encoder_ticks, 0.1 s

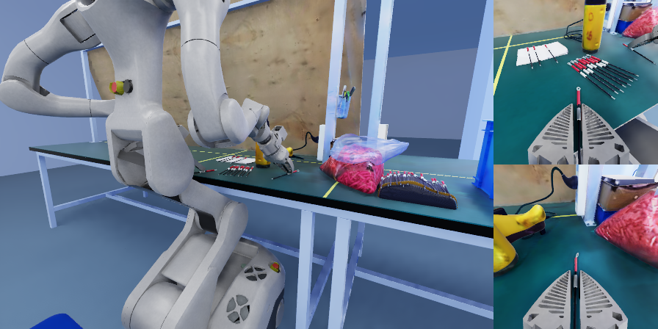R joints -102 -14 -7 -125 36 -49 -38, 524 -244 19, 75 -14 -65, -18 -98 0, 16. L joints 131 38 9 -143 -26 37 13, 351 114 22, 70 -31 -65, -41 -91 0, 15. Camera -435 -601 253, 84 50 -20, 51 -86 0
882,1886,1965,631,2455,1494,1612,16,3533,2477,2151,427,1758,2471,2191,15

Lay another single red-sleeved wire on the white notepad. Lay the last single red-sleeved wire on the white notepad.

883,1887,1964,635,2453,1498,1613,15,3529,2478,2157,437,1761,2463,2186,15
